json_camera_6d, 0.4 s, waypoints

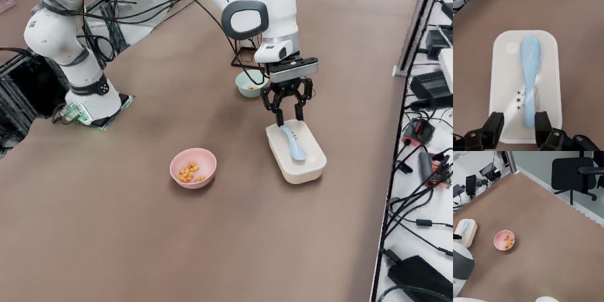R 180 -89 900, 20 86 48, -96 26 -6, 39. Camera 742, -12 -65 -75
{"arm": {"position": [0.180, -0.089, 0.900], "rotation": [0.175, 0.449, -0.876, -0.965, 0.256, -0.062], "gripper": 0.039}}

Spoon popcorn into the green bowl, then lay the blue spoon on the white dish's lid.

{"arm": {"position": [0.156, -0.170, 0.829], "rotation": [0.211, 0.610, -0.764, -0.967, 0.246, -0.071], "gripper": 0.040}}
